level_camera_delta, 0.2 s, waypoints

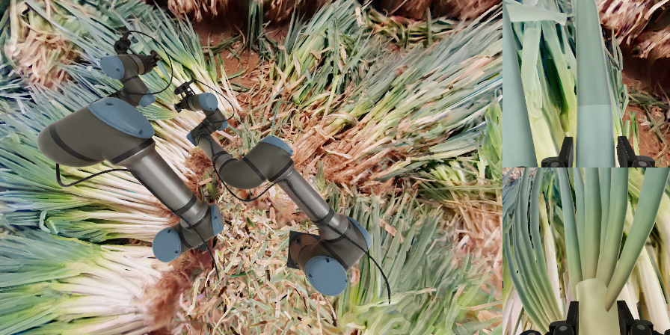R -474 695 536, -80 46 37, 53 26 81, 36. L -559 596 734, 3 58 81, 83 -46 30, 42. Camera 947, -7 98 21, 100 7 0

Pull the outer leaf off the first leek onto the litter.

R500499500501500501499 L500503504499499500499
